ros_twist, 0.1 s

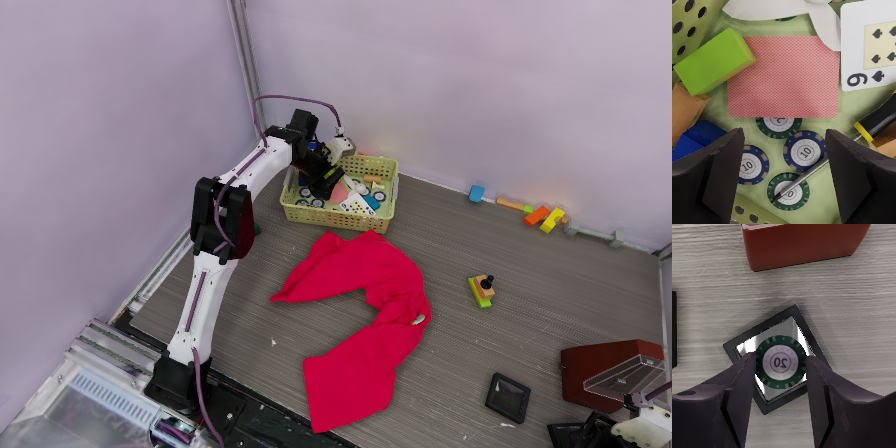R 220 -398 50, 71 -4 -71, -6 -100 0, 38. L 580 284 46, 46 -36 -81, -64 -77 -2, 62. Camera -12 -10 803, 53 23 -82, 40 -92 0

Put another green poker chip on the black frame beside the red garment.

right_twist: {linear: {x: 0.001, y: -0.005, z: 0.003}, angular: {x: -0.03, y: -0.04, z: 0.01}}
right_gripper: {position: 0.028}
left_twist: {linear: {x: 0.000, y: 0.000, z: 0.000}, angular: {x: 0.04, y: 0.03, z: -0.01}}
left_gripper: {position: 0.062}
